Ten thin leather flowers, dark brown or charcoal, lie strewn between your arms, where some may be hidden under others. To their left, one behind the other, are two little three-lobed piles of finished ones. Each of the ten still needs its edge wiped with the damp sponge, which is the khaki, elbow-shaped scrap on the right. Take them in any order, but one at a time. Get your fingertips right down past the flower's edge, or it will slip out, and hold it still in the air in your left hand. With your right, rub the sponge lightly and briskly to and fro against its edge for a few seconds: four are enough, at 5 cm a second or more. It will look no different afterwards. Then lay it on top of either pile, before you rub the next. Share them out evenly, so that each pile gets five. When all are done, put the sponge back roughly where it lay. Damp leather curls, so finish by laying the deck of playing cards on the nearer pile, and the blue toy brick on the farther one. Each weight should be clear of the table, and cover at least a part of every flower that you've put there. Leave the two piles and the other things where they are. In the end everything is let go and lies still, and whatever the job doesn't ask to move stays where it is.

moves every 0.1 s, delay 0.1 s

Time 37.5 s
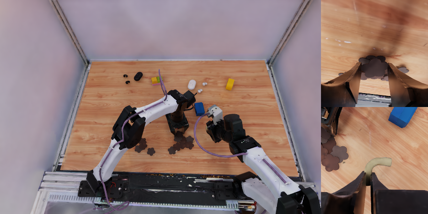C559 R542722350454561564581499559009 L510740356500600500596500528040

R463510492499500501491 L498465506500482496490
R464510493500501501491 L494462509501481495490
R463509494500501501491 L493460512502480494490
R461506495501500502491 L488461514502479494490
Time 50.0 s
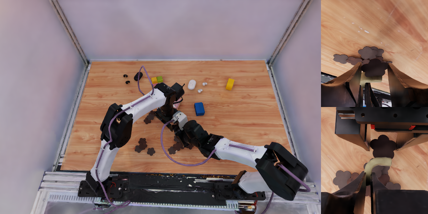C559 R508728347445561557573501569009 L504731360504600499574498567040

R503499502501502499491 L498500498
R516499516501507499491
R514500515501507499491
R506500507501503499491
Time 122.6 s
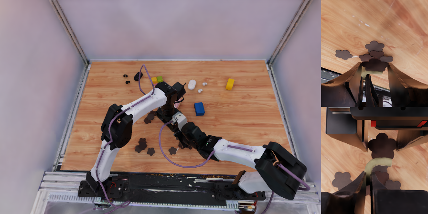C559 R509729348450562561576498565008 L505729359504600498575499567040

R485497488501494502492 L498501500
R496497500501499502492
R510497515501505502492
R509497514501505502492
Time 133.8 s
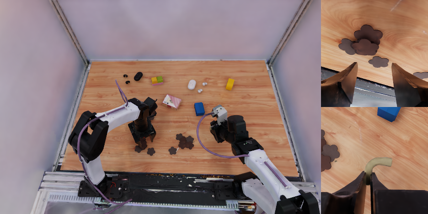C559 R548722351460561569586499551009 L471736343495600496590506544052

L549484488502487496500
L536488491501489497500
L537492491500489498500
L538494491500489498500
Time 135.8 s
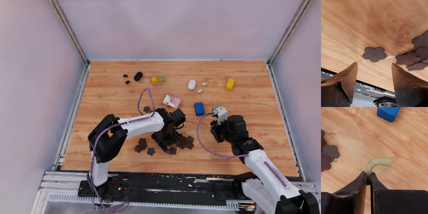C559 R548722351460561569586499551009 L501739336501600502577498564052

L503500497
L502500497
L502500497
L502500497
L501500497
L501500498
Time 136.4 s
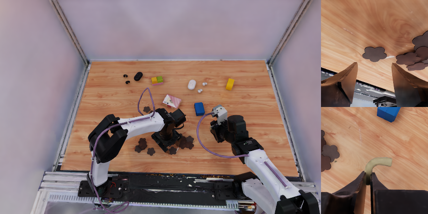C559 R548722351460561569586499551009 L501739335501600501576498564052

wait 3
L501504499
L501508499
L501508498
L500508499
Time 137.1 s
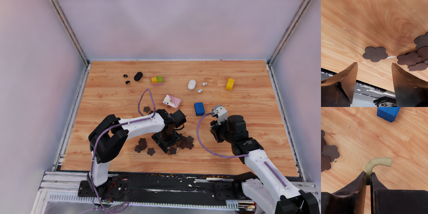C559 R548722351460561569586499551009 L501740335501600501576499564052

L501506500
L501506501
L501507501
L501507501
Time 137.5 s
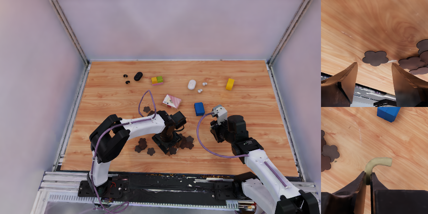C559 R548722351460561569586499551009 L501742334501600501576498564052

L500506501
L500504500
L501503500
L500503501
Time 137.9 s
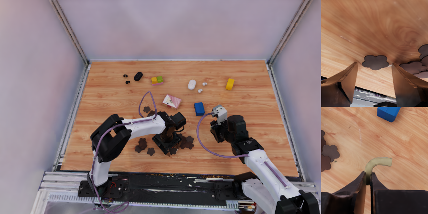C559 R548722351460561569586499551009 L501744334501600501576499565052

L500503500
L500503500
L500503500
L500503500
L500503500
L500503500
L500503500
L500503500
L500503500
L500503500500500500475
L500503500500500500475
L500503501501500500481
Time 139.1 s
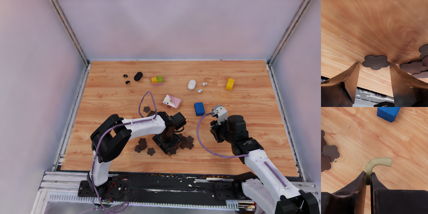C559 R548722351460561569586499551009 L501744334501600501576499564043

L500503501501499501489
L500503501501499501489
L500503501501500500489
R489501498500499500492 L500491501
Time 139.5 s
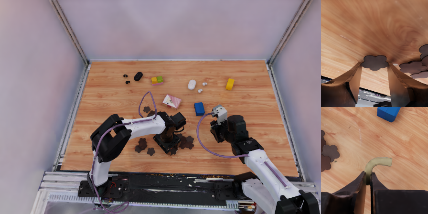C559 R548722351460561569586499551009 L501744334501600500576499565040

R477503496500497501492 L500479500
R464505493500496501492 L500471501
R457506492500496501492 L501463503
R461506494500498501492 L502459505
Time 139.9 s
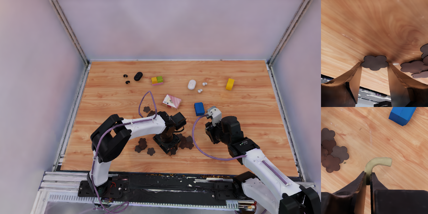C559 R541723349456561566582499557009 L501743334500600500576500565040

R462507496501500501492 L501459517502499499490
R462505498502502502492 L499460529501498498490
R461503498502501502492 L498462537501497498490
R459500500503501503492 L493471545
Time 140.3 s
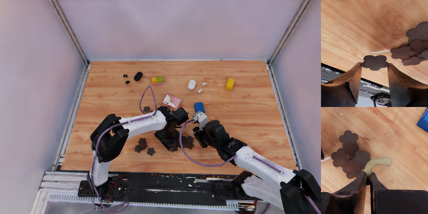C559 R526728345453564561578498563008 L504733340504600502575496566040

R461497504503502504492 L490484543498498502490
R464496505504502504492 L489491536497500503490
R469496504503502504492 L491492530497501502490
R476495507503502503492 L492489524
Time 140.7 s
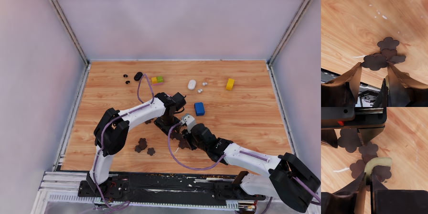C559 R517729344451563560577498564009 L503732351503600501572497569040

R480495509503502503492 L493487520498501500490
R484495510502501503492 L493488517
R487496507502500502492 L493489514
R488497505 L494489513
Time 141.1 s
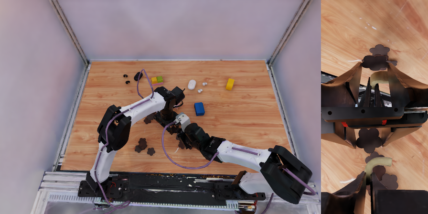C559 R511729346451562561577498564009 L503731357502600500572498569040

R488497504 L494489513499500500490
R488498504 L494489513
R489498504501499502492 L494489513
R491497503 L494490511
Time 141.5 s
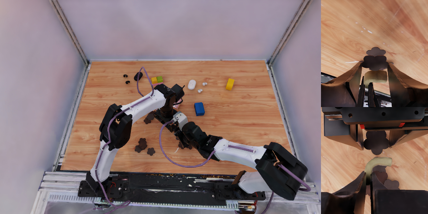C559 R508729348450562561576498565009 L503731360502600500572499569040

R493497502 L494490508
R495497501 L494490505
R495498500 L494490505
R496498500 L495489505
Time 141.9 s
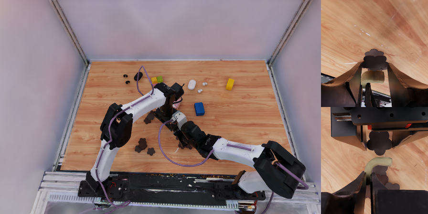C559 R508728348450561561576498565009 L503731361502600499572499569040

R496498500 L495489505
R496498499 L496491505
R497499499 L496495502
R498500499 L498497500
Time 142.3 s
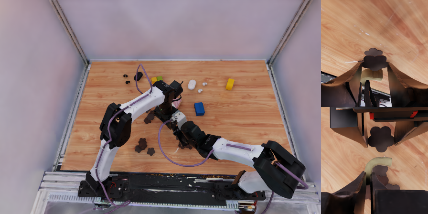C559 R507728349449560561576499565009 L502729363502600499572499569040

hold
hold
hold
hold
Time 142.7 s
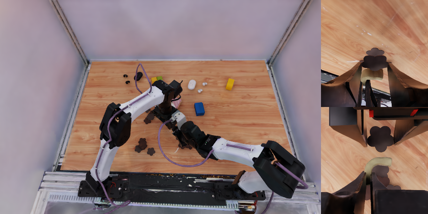C559 R506728349448560561576499565009 L501729362502600498572500569040

hold
R500501499 L506501494500501500490
R500501498 L512503488499504500490
R495501493500497500492 L512503487499504500490
R491501489500495500492 L512503488499504500490
R501501500500500499492 L509504489
R514501514500506499492 L505504493
R512501512500505499492 L503504495
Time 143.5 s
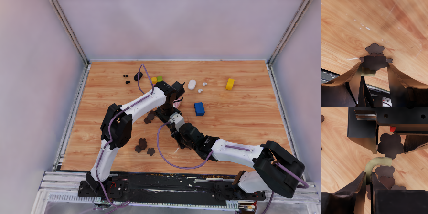C559 R505728347447560560574499567009 L504729360503600498574499567040

R505501504500502499492 L503504495
R494500492500497499492 L503504495
R489500487500495499492 L503504495
R501501499500500499492 L503504496
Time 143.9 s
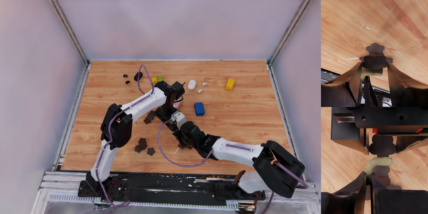C559 R506728348448560560575499566009 L504729360502600498574499567040

R515500515500506499492 L502503497
R513500513500506500492 L503501498
R505500505501502500492 L502500498
R496499495501498500492 L501500497
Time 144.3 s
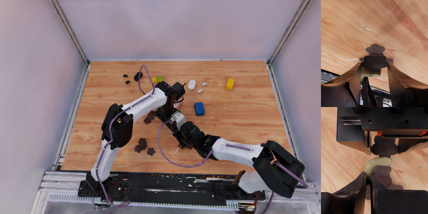C559 R506728348448560560576500566009 L504729360502600498574500567040

R492499490501496499492 L501500497
R502499501501500499492 L501500497
R513499514501505500492 L502500499
R510499512501504500492 L503500501
